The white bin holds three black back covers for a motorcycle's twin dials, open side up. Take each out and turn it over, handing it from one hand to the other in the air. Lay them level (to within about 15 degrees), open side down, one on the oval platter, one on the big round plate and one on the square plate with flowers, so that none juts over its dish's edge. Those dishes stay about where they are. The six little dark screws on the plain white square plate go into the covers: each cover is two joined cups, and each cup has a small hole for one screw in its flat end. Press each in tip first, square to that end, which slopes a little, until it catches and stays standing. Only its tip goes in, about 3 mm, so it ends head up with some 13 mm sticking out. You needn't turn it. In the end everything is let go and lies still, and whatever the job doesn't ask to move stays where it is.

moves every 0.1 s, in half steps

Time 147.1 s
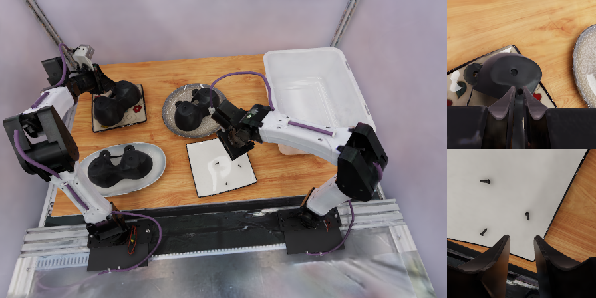C561 R513683349481593532583498555030 L401672419539543581592478467006

L493480509506496503495
L495482506506498503495
L496484504
L498486502
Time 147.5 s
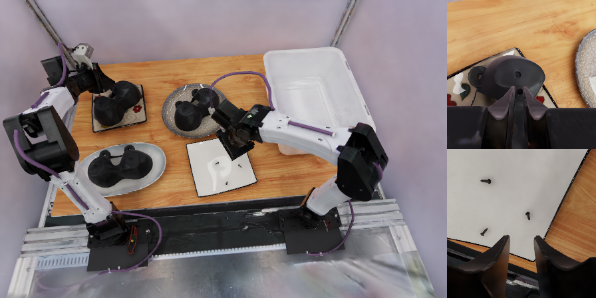C561 R513683349481593532583498555030 L400672420538542582592479468006

L500488502
L500490500
L500490500
L500490500
L500490500
L502490500
L502490500
L500490500
L500490500
L502490500
L500492500
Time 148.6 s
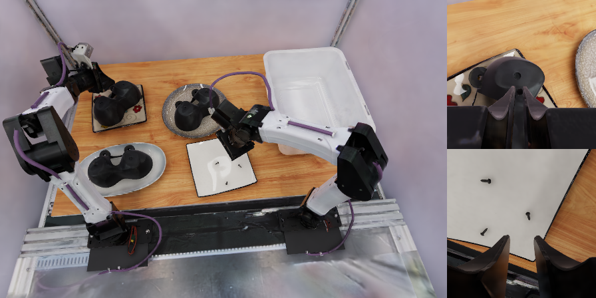C561 R513683349481593531583498556030 L400671420538542583593480468006

L500496500
hold
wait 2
R502516500489494491500 L508502517
R504530500480490480500 L515502534502500498495
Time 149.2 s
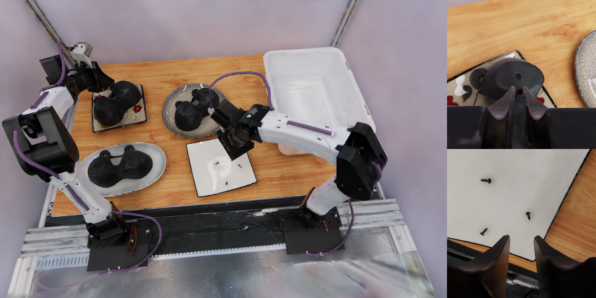C561 R512684349482594530582498557030 L400669421538541583593481467006

R506542503471486471496 L522506546504500498495
R512550499467484465500 L525524555502498496495
R520548496465484465500 L522552542497498494495
R525544494465484465500 L512568525493496493495
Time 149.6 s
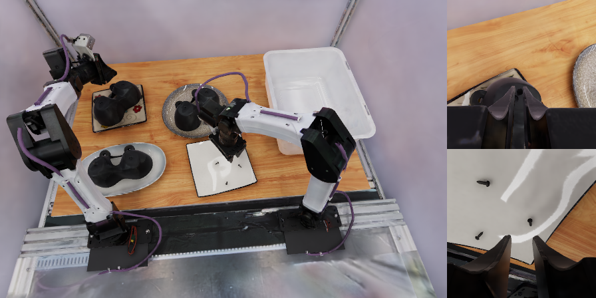C561 R510691350493598516577495563027 L403666427539536585592483465006

R527542492465484463500 L501566512492496495495
R529538493465486465500 L497560506492496497495
R529526493473490471500 L500562502490496497495
R531520491480494478500 L500566500488496497495
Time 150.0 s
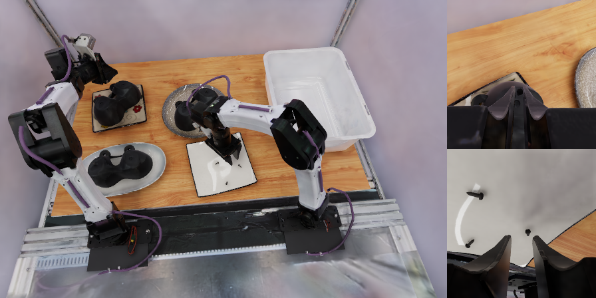C561 R510698352509600502571492570027 L403666428538534586592484465006

R531514491485496485500 L500568498486496495495
R527512492489498489500 L502570498486496495495
R523516494491500491500 L502570496486496495495
R520518496491500491500 L502570496486496495495
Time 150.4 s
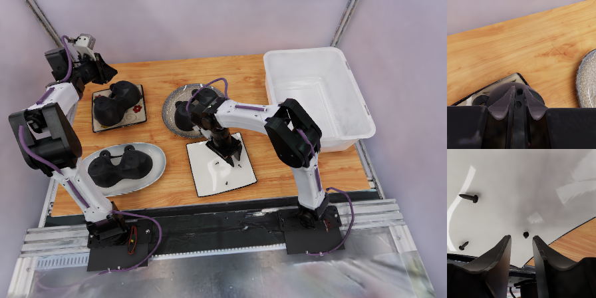C561 R512700351513599499569492572027 L402668428538535586593484466006

R518518496491500491500 L503566494486498495495
R518520498491500491500 L504544496490498497495
R516514498493502493500 L504512500
R514506499494502495500 L504492502
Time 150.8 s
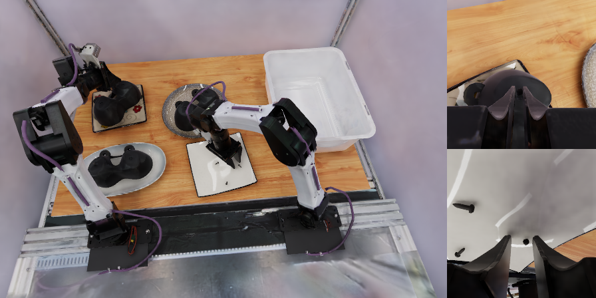C561 R512703351516599496567492573027 L402676428537540584593479469006

R514500499 L502486502
R514498499 L500486502
R514500499 L500488500
R512500499 L500488500
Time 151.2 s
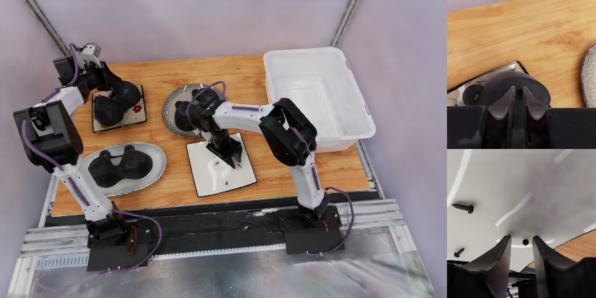C561 R513703351516599496567492574027 L403676428537539584593480468006

R512498499 L500488500
R510500497 L500488500
R509500495 L500490500
R507500495 L500490500
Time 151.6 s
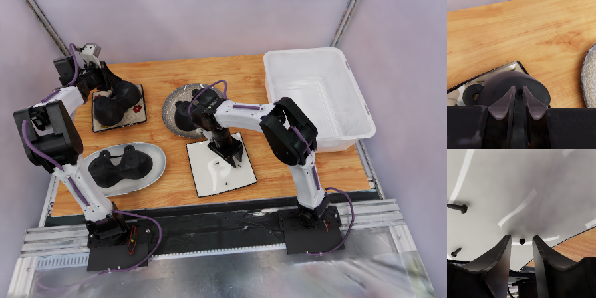C561 R514703351516599495568492573027 L403676428537539584593480468006

R505500494 L500488500
R504500496 L500490500
R502500496 L500490500
L500490500
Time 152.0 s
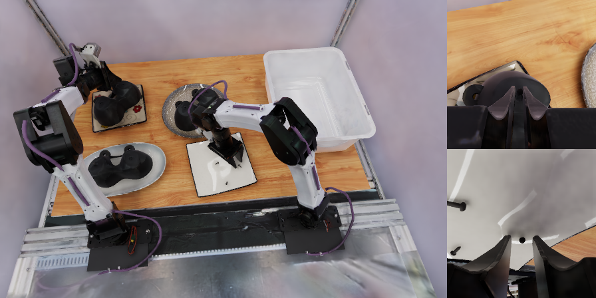C561 R514703351517598495568492573027 L403676428537539584593480468006

L500490500
L500490500
L500494500
hold
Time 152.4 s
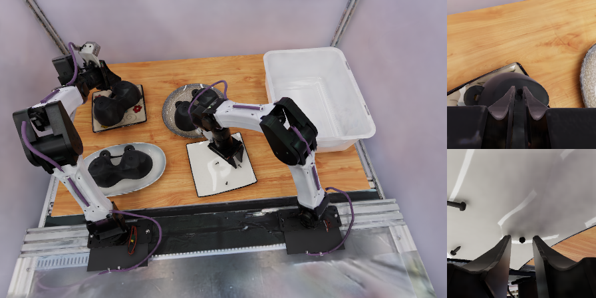C561 R514703351517598494568492573027 L403675428537539584593480468006

hold
hold
R502506500500500500494 L504502502
R504510500500500500494 L508502503
R504510500500500500495 L506508503
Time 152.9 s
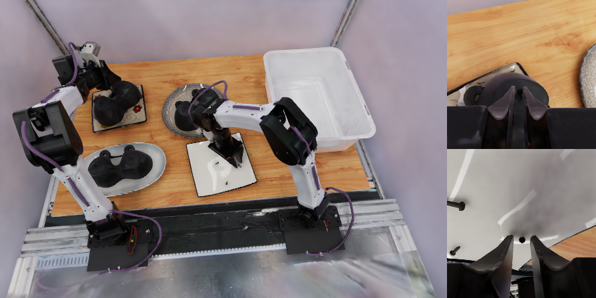C561 R514703351517598494568492573021 L403675428537538584593480468006

R502508502 L506514501
R497506506 L504518500
R497504506 L502524498
R497506506 L502532496
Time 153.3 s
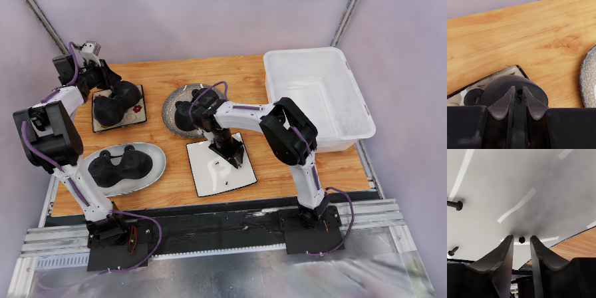C561 R515704350518598494568492573021 L403674428537537585593481468006

R497506506 L503540494
R497504506 L503542494
R498504504 L503544494
R500504502 L503560488488500497495
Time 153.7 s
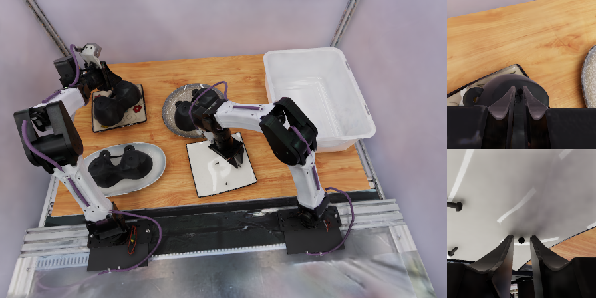C561 R515704351517598494568492573021 L403676428537537585593482467006

R500502502 L506572482482500494495
L506572480480498494495
L506580478476498494495
L506584476474498494495
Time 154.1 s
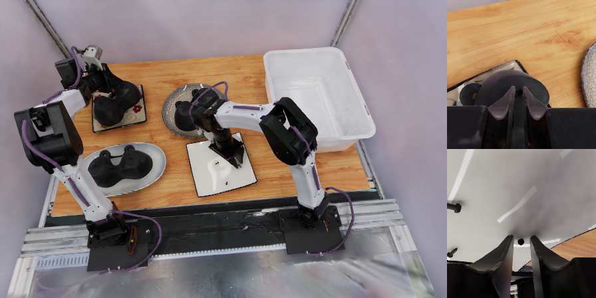C561 R515704351517598494568493573021 L404677427537538585593481468006

L504584476474498494495
L507590472472498493495
L507594471471498491495
L507600469469498491495
L509604467467498491495
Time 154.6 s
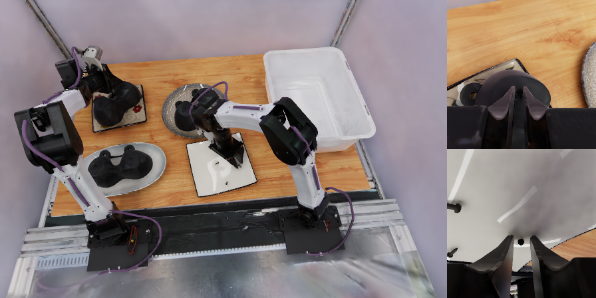C561 R515704351517598494568493573021 L404678427537539584593480468006

L507604465467498491495
L507600469469498491495
L507598469469498491495
L507598469469498491495
L507598469469498491495
L507598469469498491495
L507598469469498491495
L507596469469498491495
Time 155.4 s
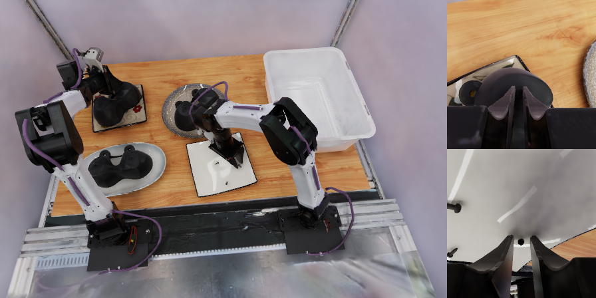C561 R515704351517598494568493573021 L404680426537540584593479469006

L507584471472498493495
L509584471472498493495
L507584469472498493495
R498504500 L500558480480496496514
R500506500 L491534489490496499510
R500506500500500500493 L484508498498494504523
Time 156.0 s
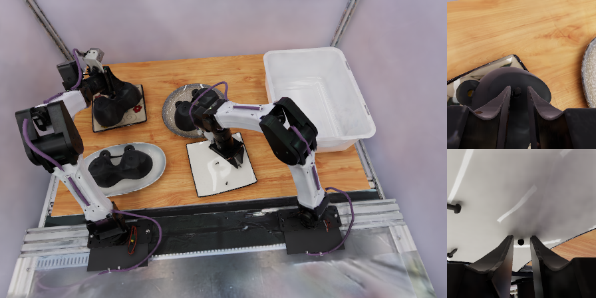C561 R515704351517598494568492573020 L404680426538540583592479468017

R500504500500500500493 L473480511509492507514
R500504500500500500481 L476468516511494507511
R500504500500500500485 L482456518515496507500
R498504500500500500491 L493450515512498505500
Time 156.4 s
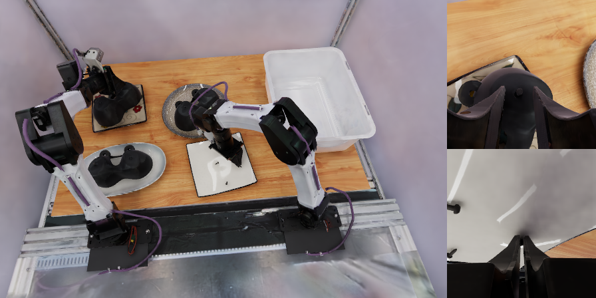C561 R515704351518598494568492573006 L404680426537539584593479468028

R500504500500500500495 L499444514508500503500
R498504500500500500495 L499434514506500503500
R498504500500500500495 L499424512502500500500
R498482500 L495406506506500503500
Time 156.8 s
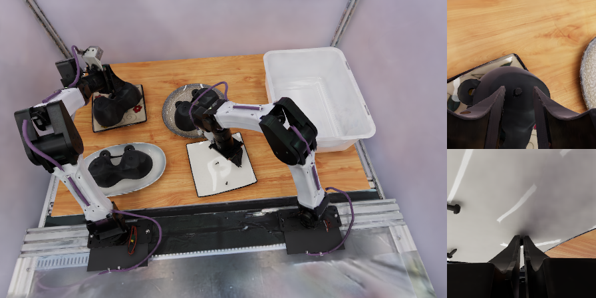C561 R515704351518598494568492573006 L404679426538542582592477469028

R500458500 L492394495508500505500
R493442505504500504495 L507400469507504511500
R485426513507498509495 L519402448506506519500
R487430511509498509495 L518410454510506521500
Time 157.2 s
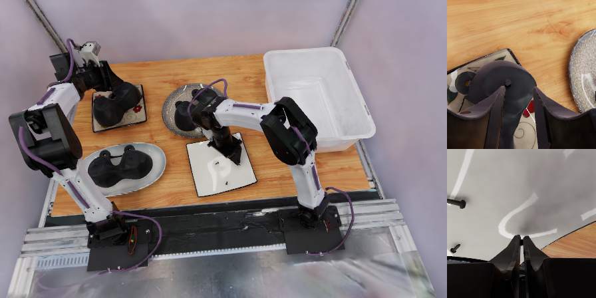C561 R513701352516599495568492573006 L405671421538546580592477469028

R480428516515496513495 L530432441506508525500
R476428522518494520495 L538462433500510524500
R469430529522494524495 L541482428494510524500
R460430536525492529495 L543480424494510526500
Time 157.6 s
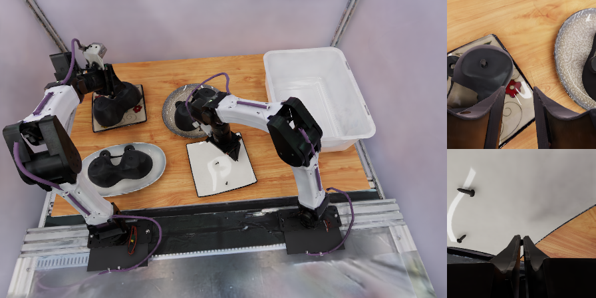C561 R511696354511599499568493573006 L412668411538553576592483466028

R454432542529490531495 L541470424495510528500
R449434547531490533495 L539470425495510528500
R445434551535490535495 L537470423495510528500
R443430555537490536495 L536476421493510528500
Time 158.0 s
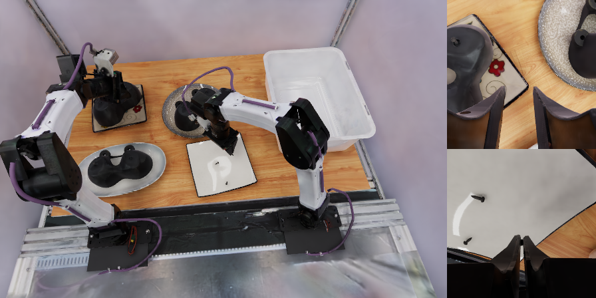C561 R507692358500600508566494575006 L419666399536561571592491461028

R443430555537490536495 L533482423493508528500
R440428559541490538495 L521484448496506520500
R434424564544488542495 L506484474503502514500
R429418568548488547495 L492486495505500509500
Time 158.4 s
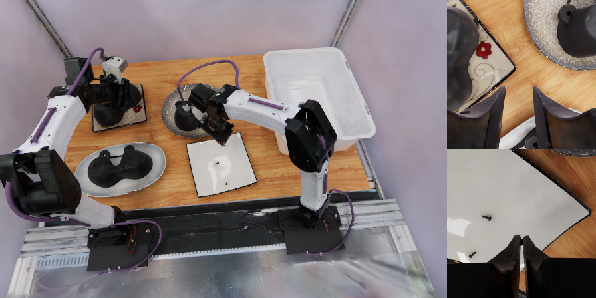C561 R500687364484596522563493577006 L423666391533567566591496458028

R427418569550488547495 L492486501505500507500
R427418569548488547495 L494482503508500505500
R427418571550488547495 L495480506510500505500
R425416571550488549495 L495480508510500505500
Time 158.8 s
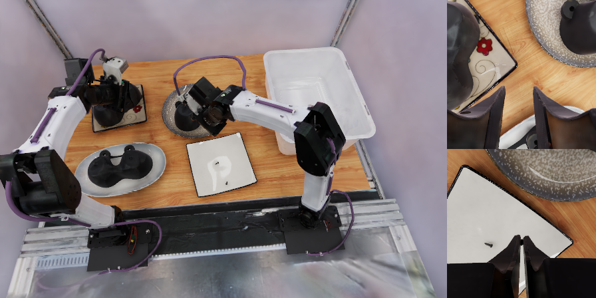C561 R491682372466587536560491579006 L423667390532568566591497459028

R425410569549488551495 L497480508510500503500
R421402571551486553495 L499482508508502503500
R419396571551486553495 L499488508506502501500
R438406556542490544495 L499492506
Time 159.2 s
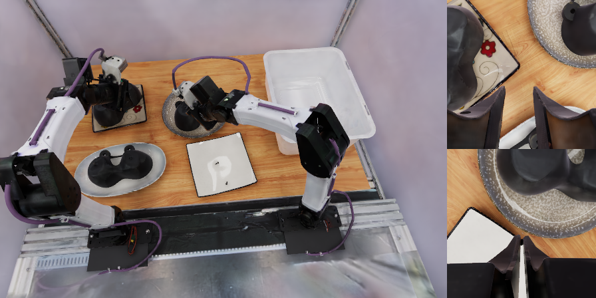C561 R483678380451573547557487581006 L422665391531567567591499458028

R443406553540492542495 L499494506
R448410545536492540495 L500496504
R452412544536492540495 L502496504
R460418536531492535495 L502496502
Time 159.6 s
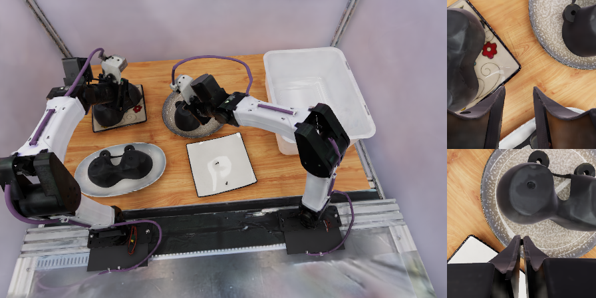C561 R477673385441561553556484581006 L422665391531566568591500458028

R469434531525494529495
R475446526522496524495
R478458522518498520495
R482470520516498518495
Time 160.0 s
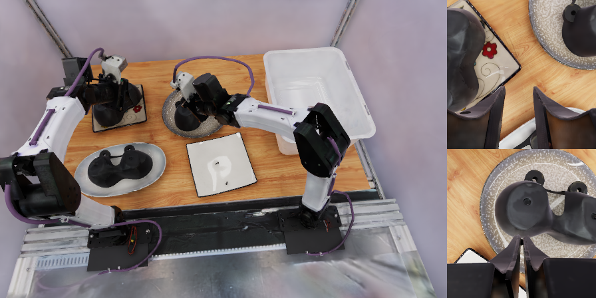C561 R475671387437554555556483581006 L422665391531566568591500458028

R482474520515498515495
R484482521513498515495
R484486521511498513495
R486482517511498513495
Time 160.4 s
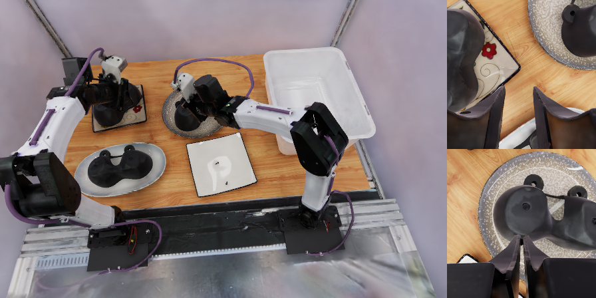C561 R474673388435552556556483581006 L422664391532566568591500458028

R487474515511498511495
R489468511511498511495
R489468511511500511495
R489468509509500511495
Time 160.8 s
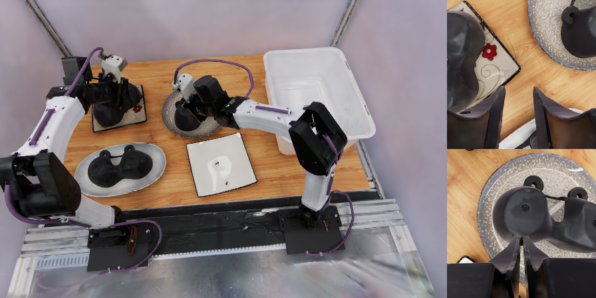C561 R474673389435551556556483581006 L422664391532566568591500458028

R491470509509500511495
R493472507507500509495
R495476506505500507495
R498482504504500504495
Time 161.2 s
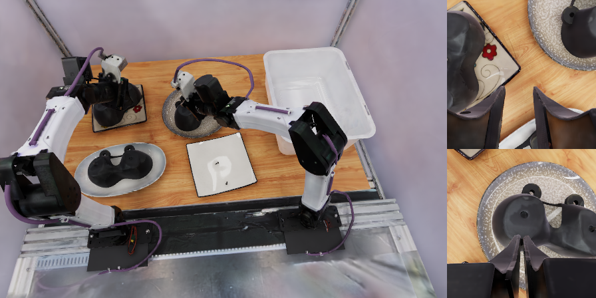C561 R473672390433548557556483581006 L422664391532566568591500458028

R500486502
R500486500
R500488500
R500490498
R500490498
R500490498
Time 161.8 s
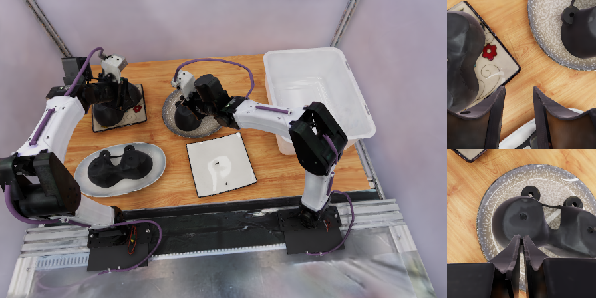C561 R473671390433547557557482581006 L422664391532566568591500458028

R500492498
R500494498
R500498500
hold
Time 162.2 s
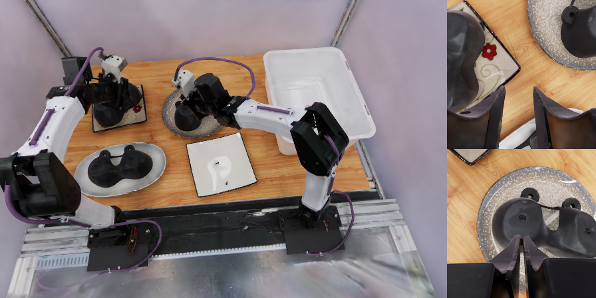C561 R473670390433546558557482580006 L422664391532566568591500458028

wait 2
R481504514
R465506527
R461506528
R459520530498500496495
R466534525495500491495
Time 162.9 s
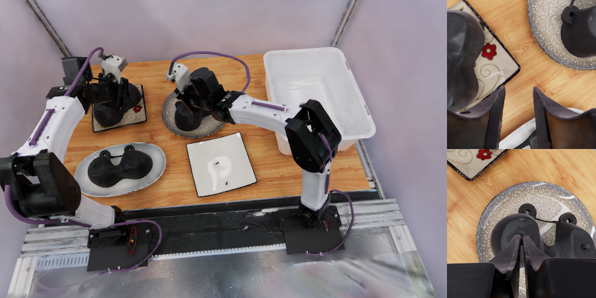C561 R468667394432544558557482580006 L422664391532566568591500458028

R468534525495500489495
R470530523495500491495
R478530516497502492495
R489536509497502492495
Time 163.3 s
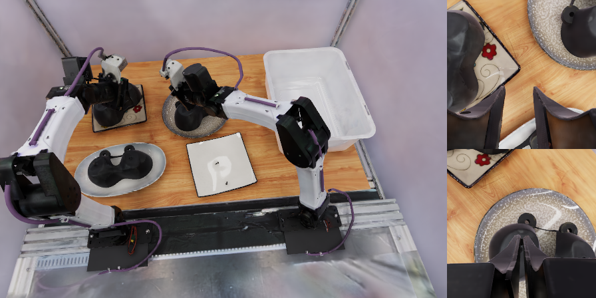C561 R464667397432545558557482580006 L422664391532566568591500458028

R497542506497502494495
R502544504497502494495
R502548504497502494495
R502554502497500494495
R502554502497500494495
R500554500497500494495
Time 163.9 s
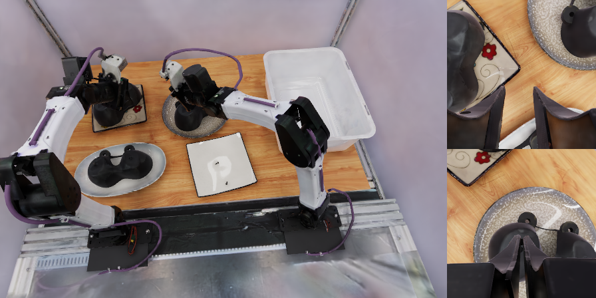C561 R464668397432545558556482581006 L422664391532566568591500458028

R500548502497502494495
R498544504
R498544502496502496495
R498544502
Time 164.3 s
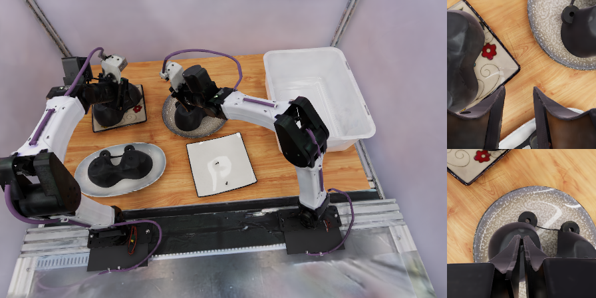C561 R464670398432546558556482581006 L422664391532566568591500458028

R500542502
R500528500
R500508500
R498492502
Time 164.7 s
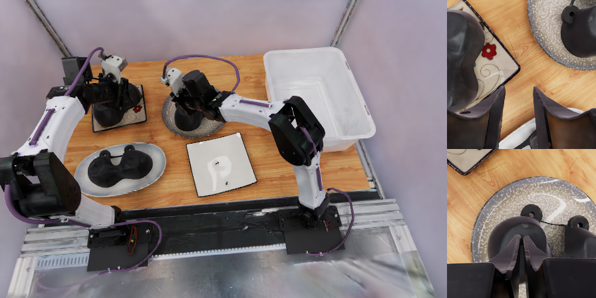C561 R464676397434549557556482581006 L422664391532566568591500458028

R500488502
R500492502
R502492500
R502494500
R502494500
R500494500
R500494500
R500494500
R500494500
R500494500
R500494498
R500494500
R500494500
R500494500
R500494500
R500494498
R502498498
R504500498
R506506499
R506510499
